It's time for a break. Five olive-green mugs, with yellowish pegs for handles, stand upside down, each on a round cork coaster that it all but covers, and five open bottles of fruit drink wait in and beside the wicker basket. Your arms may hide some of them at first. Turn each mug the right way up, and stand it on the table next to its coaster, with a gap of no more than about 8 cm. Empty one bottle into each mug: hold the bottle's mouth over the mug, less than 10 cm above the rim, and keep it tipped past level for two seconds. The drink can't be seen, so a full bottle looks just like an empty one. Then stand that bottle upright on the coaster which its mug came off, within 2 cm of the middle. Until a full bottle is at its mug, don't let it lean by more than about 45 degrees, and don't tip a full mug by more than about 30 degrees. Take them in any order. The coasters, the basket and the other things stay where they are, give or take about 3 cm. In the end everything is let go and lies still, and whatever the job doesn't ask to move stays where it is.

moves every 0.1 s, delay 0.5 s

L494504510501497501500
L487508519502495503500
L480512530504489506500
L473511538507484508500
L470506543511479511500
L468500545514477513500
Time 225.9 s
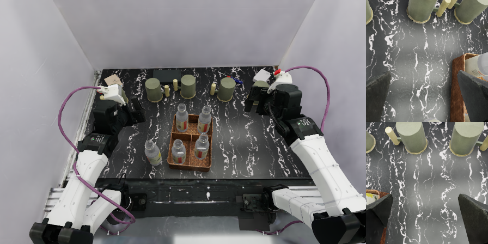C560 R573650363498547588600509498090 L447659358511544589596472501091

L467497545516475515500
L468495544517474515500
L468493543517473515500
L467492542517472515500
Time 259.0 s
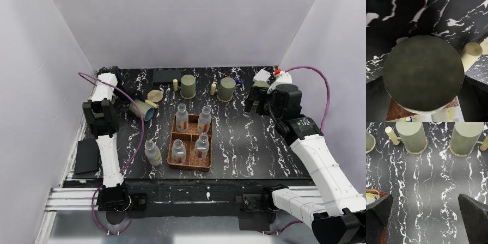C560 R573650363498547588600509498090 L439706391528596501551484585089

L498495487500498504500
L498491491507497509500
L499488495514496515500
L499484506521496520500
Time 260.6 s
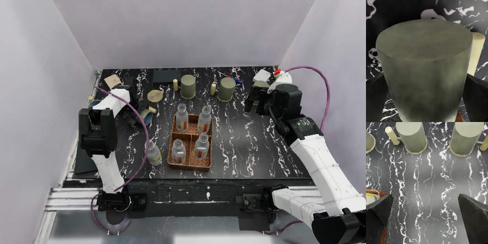C560 R573650363498547588600509498090 L443708380483595528551484585090

L499488511521492526500
L498489512520492524500
L496490511519492522500
L494490512515493516500
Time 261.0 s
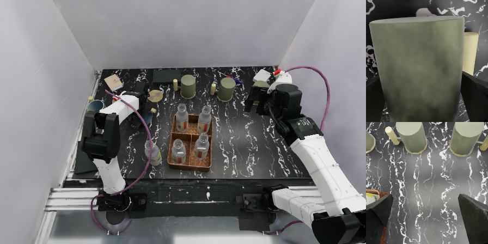C560 R573650363498547588600509498090 L444708381465586538550483585090

L493492511512494511500
L494494510508496507500
L496497509506497505500
L498498507505498505500
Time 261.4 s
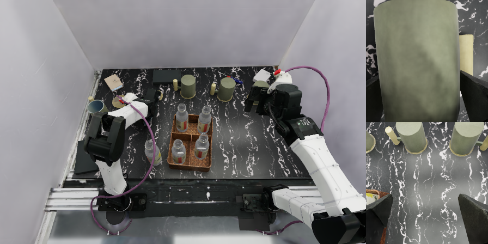C560 R573650363498547588600509498090 L445707381448571547551482584090

L498499507505498504500
L499500506504499504500
L500502504502499503500
L501502502
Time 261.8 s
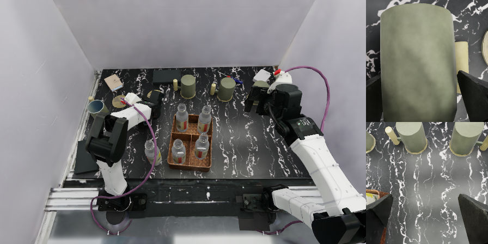C560 R573650363498547588600509498090 L444706382442565550550480584090

hold
hold
L501498500
L501498500
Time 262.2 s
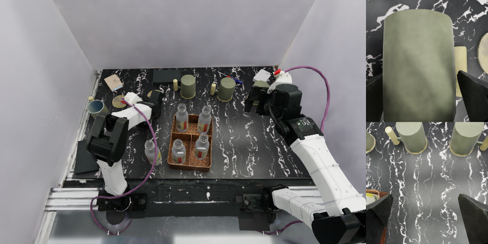C560 R573650363498547588600509498090 L443705384439560551549478584090

hold
hold
hold
hold
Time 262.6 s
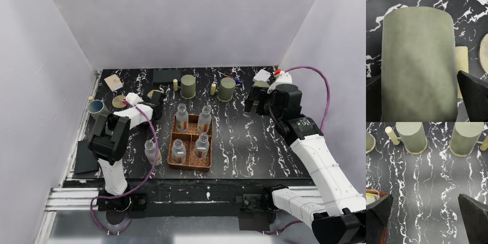C560 R573650363498547588600509498090 L443706384438560551549478585090

hold
hold
L501498501
L501498502
L501498502
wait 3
L503500498
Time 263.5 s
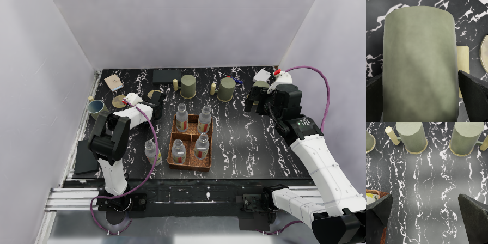C560 R573650363498547588600509498090 L443706384438560551549479585090

L506500497
L507500496
L507500496
L504499497500500499460
L501499498500500500460
L500499500501500500460
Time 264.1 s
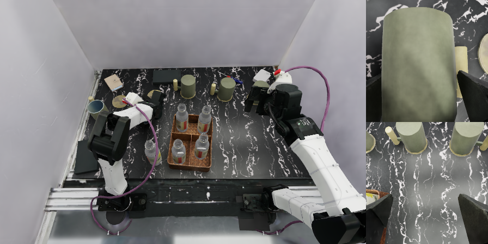C560 R573650363498547588600509498090 L444706384438560551549479585090

L500499500501500500460
L500499500501500500460
L499499500501500500460
L500488500
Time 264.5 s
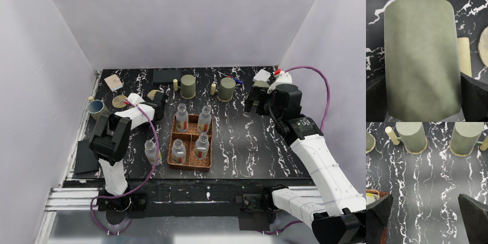C560 R573650363498547588600509498090 L446706383439560551549479584081

L500478500
L502467500499499494490
L504457500497498488490
L508454501496497481490
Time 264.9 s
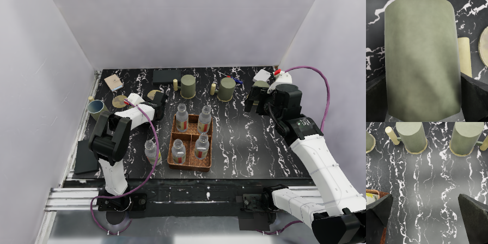C560 R573650363498547588600509498090 L446706383439560551549479584081

L510459499494496476490
L507472494490495474490
L507482490487495473490
L509487489486495472490
L512489490486495471490
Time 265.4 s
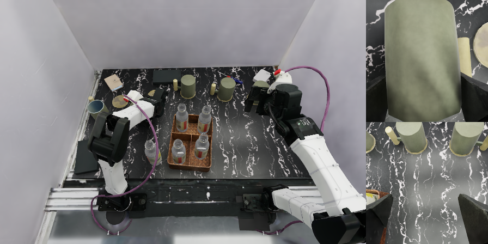C560 R573650363498547588600509498090 L448698384443566549548478585081

L514493491485495471490
L514498491484496471490
L515503491483496471490
L515503490483496470490
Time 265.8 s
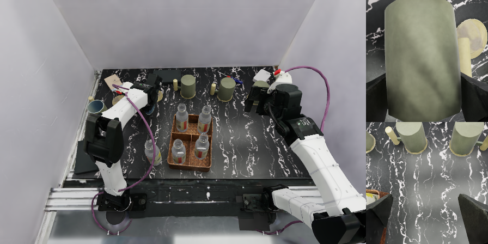C560 R573650363498547588600509498090 L450689385458580542538473589081

L514501491484496470490
L515499492485496470490
L514498493485496469490
L515498494485496469490
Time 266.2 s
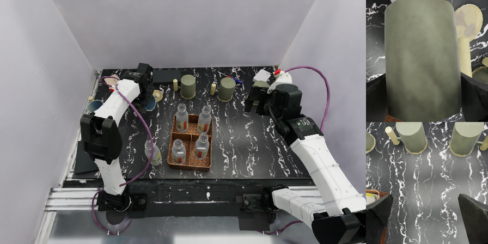C560 R573650363498547588600509498090 L453684384477592532527474593081

L514499495485497468490
L514500494485497468490
L513501494486497467490
L513501494486497466490
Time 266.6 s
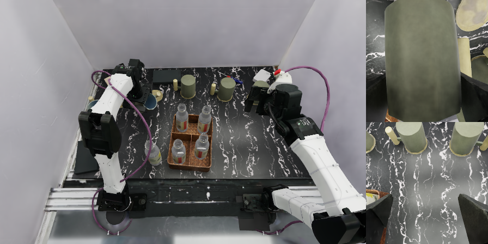C560 R573650363498547588600509498090 L455684383499598520516480597081

L512504495488497466490
L512506496489498465490
L511511496491499469490
L511516495492500473490
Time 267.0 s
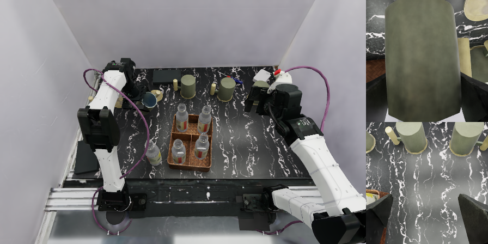C560 R573650363498547588600509498090 L456684384522597509507489599081

L511519494493501478490
L511516496496501482490
L509512497498501486490
L507509498499500488490
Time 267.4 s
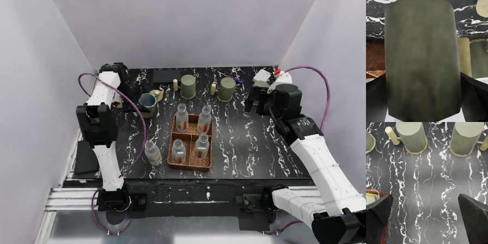C560 R573650363498547588600509498090 L456687384544590503500497600081

L505508498499500489490
L505507498498500490490
L505508497498500490490
L505509496498500490490
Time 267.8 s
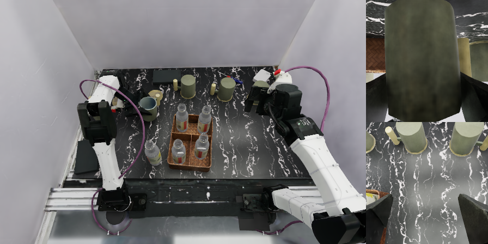C560 R573650363498547588600509498090 L457693383553585498500502600081

L505509495497500490490
L504506495497500490514
L504503496498500490511
L504503496497500491511
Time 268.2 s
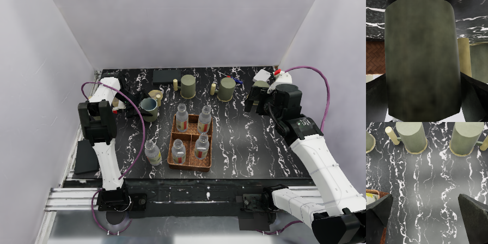C560 R573650363498547588600509498090 L458695383554584499500500600081

L504504495497500492500
L503504494496500492500
L503504494496500492500
L503504495496500493500
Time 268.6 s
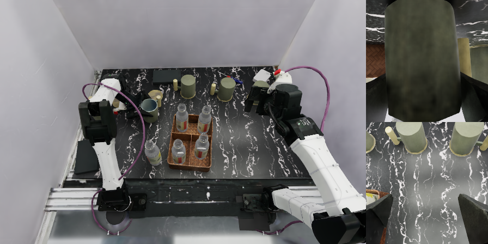C560 R573650363498547588600509498090 L458696383555584500501500600089

L502504495497500495500
L502501497498500497500
L502498498
L501497500
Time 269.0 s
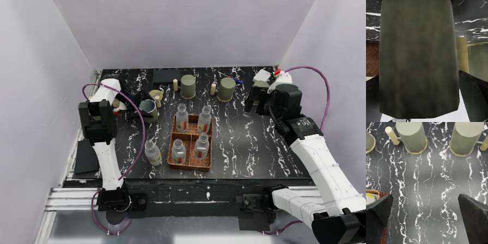C560 R573650363498547588600509498090 L458696384557582500501500600090

L500498500
hold
hold
hold
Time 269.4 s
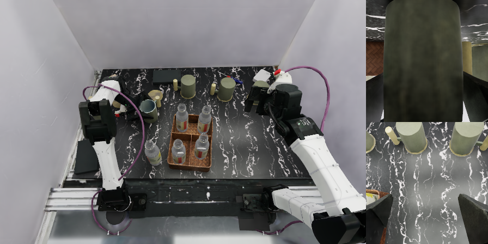C560 R573650363498547588600509498090 L459698383561580498500502600090

R491503508 L500487500
R483507515500498500500 L500476500
R474510524500497500500 L500462501
R468508531500496500500 L500452502
R467503534502496500500 L500450498503503503500
R467495536504496500500 L501453491503506506500
R467491537506496501500 L503465483505511511500
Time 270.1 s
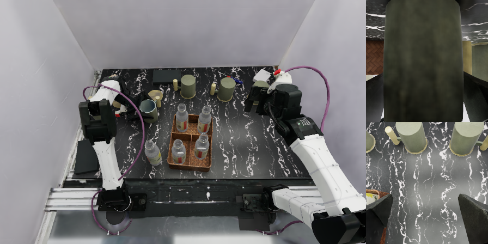C560 R572651364497548588600509498090 L459697382561579497500503600090

R466490536506495501500 L502476477506515516500
R465492536505494501500 L503486473507519520500
R464494536505493500500 L503488472510520522500
R463495535504492500500 L500488475512521522500
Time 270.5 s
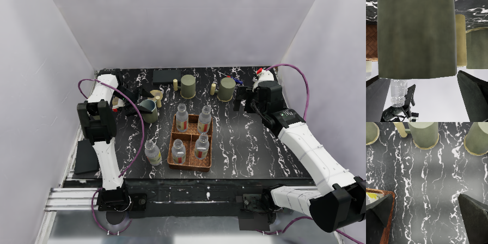C560 R562659372492553584600507505090 L458685384561579499501501600090

R462496534504491499500 L497488476513521523500
R461497533504490499500 L495493475512521523500
R459497532504489499500 L495498474510521524500
R459499532504488499500 L494500474509521524500
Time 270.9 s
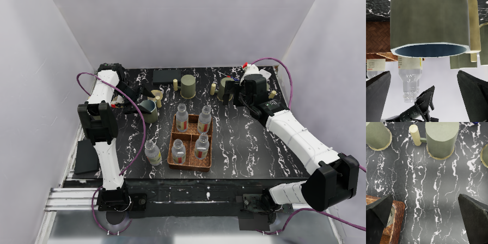C560 R552661381487553584599507511090 L460683378551586492516500599090

R458499531504487499500 L494499478510521524500
R459501531503487499500 L493497479511521523500
R458502530503487499500 L492496480512520523500
R458503530503487499500 L492494481511517520500
